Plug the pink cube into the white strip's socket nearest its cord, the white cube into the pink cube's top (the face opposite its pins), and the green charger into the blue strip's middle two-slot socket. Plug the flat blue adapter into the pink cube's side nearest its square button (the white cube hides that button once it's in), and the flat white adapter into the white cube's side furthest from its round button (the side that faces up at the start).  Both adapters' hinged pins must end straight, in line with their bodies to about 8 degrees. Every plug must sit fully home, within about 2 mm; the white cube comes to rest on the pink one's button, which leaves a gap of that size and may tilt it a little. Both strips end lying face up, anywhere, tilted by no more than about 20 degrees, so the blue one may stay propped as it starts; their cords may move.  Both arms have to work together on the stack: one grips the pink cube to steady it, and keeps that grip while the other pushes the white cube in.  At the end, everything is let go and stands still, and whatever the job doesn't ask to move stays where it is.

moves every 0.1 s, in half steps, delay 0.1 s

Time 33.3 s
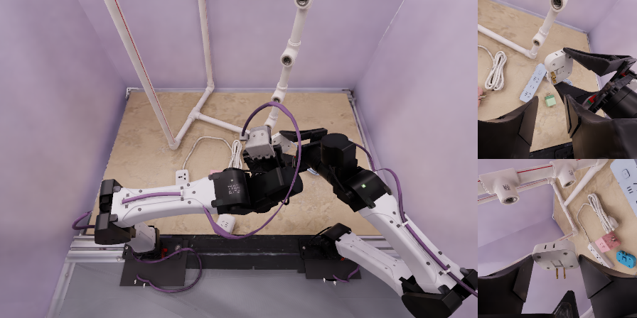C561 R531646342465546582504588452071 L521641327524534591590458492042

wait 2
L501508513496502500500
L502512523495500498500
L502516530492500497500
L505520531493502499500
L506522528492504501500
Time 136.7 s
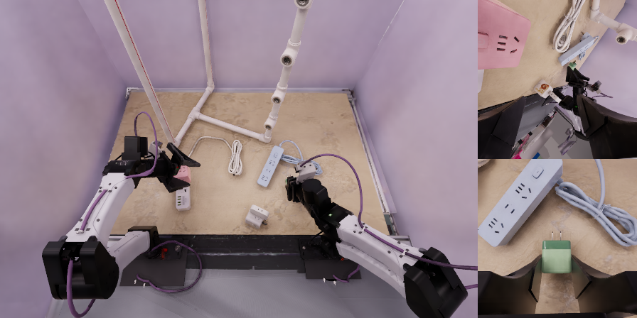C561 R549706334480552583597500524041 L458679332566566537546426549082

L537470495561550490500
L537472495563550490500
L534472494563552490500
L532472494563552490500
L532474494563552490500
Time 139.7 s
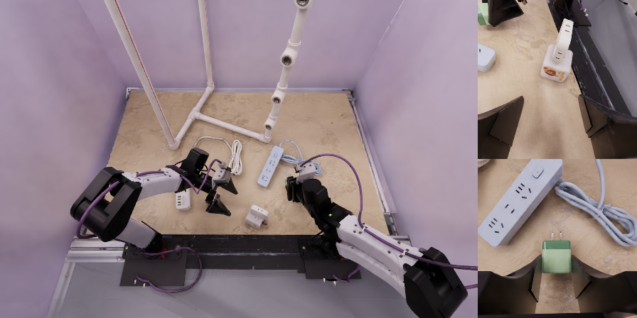C561 R549706334480552583597500524041 L494698310589529464470475408087

L528486499525522478500
L528482503523520479500
L529482500523520479500
L528482499520520480500
L525484498518518481500
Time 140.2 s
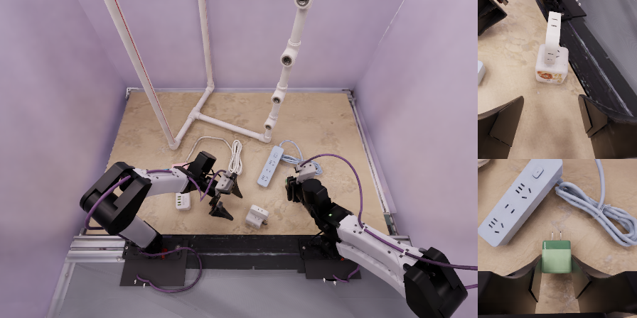C561 R549706334480552583597500524041 L497701307586530458460486409087

L525486498516518482500
L525486498516516482500
L522482501512514484500
L519476504511510484500
L517474510509508485500
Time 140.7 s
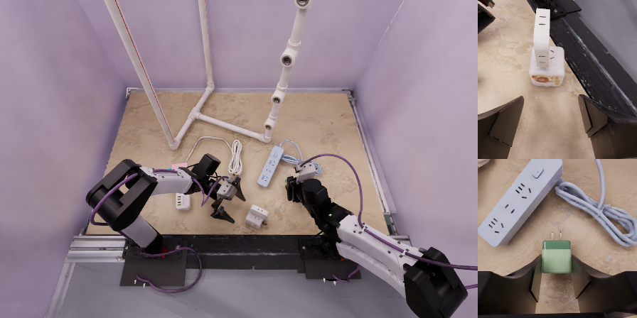C561 R549706334480552583597500524041 L498703305583530453454492412087

L515474509507506486500
L515474509507506486500
L515474509507506486500
L514476507505506487500
L510480502504506489500
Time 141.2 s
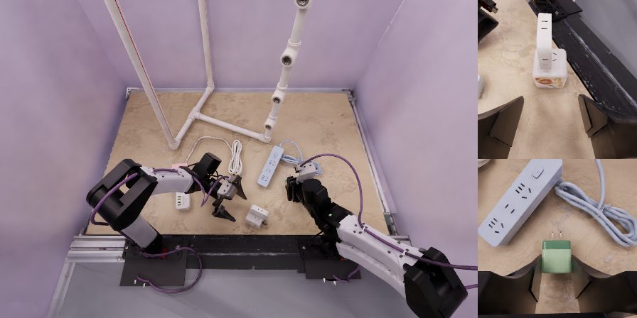C561 R549706334480552583597500524041 L499702306584529453453495412087

L504488498501504493500
L501496497
hold
hold
hold
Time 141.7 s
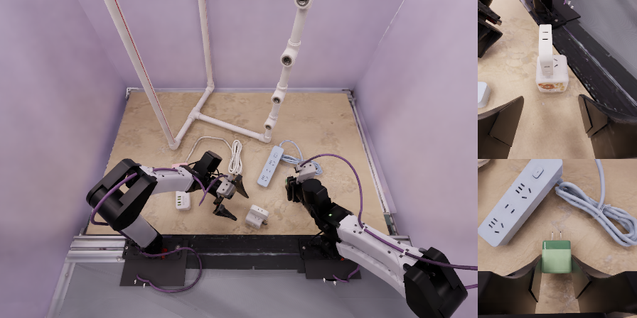C561 R549706334480552583597500524041 L501699307584526452450498413087

hold
L505506496
L510510493
L515514489
L514520487497496503500
L513526485495492504500
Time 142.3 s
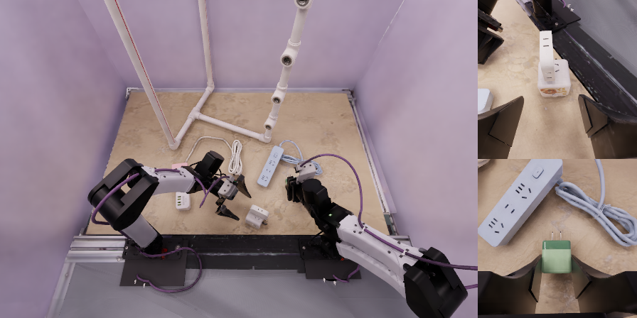C561 R549706334480552583597500524041 L503699306583525451449502414087

L512528488496490506500
L516528493496490506500
L521526497498488505500
L523528497501488506500
L522528495501488506500
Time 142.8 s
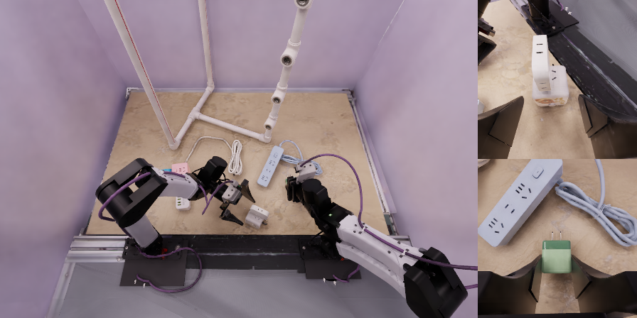C561 R549706334480552583597500524041 L507702302583522450448501415087

L518524501501488506500
L515522504501486506500
L512520503499486507500
L512522501499488507500
L513522499500488509500
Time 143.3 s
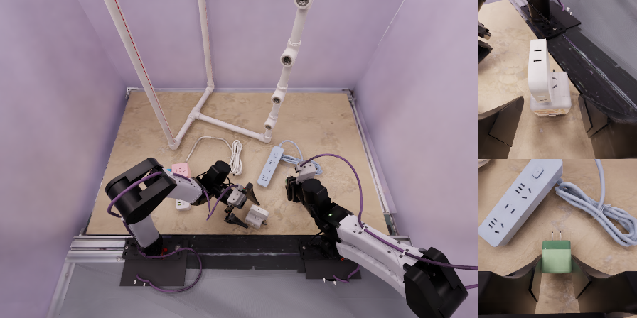C561 R549706334480552583597500524041 L511703300584522450448502414087

L512524501500488509500
L508520503500488509500
L505518507499488507500
L500516511499488507500
L498516510499488507500
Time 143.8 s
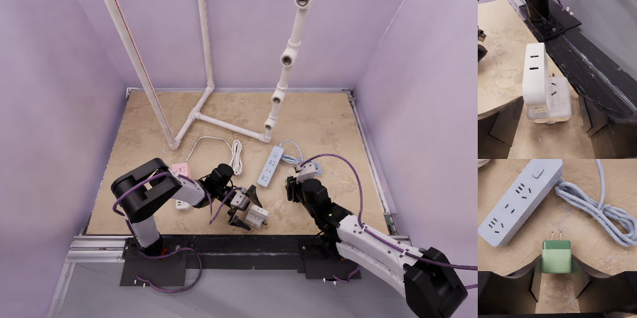C561 R549706334480552583597500524041 L513704299584522450449502414087

L497516508499488507500
L497516508499488507500
L496514506499490507500
L497510503499494507500
L499506503
